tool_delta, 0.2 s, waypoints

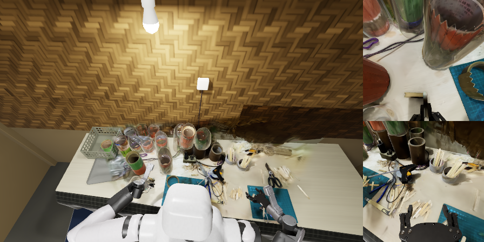R 466 1067 293, -29 59 75, 94 4 33, 70. L -222 1206 400, 17 88 44, 94 -1 -35, 8. Camera 1240, 0 77 64, 100 0 0

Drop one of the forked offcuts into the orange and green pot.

L502500498500501500492
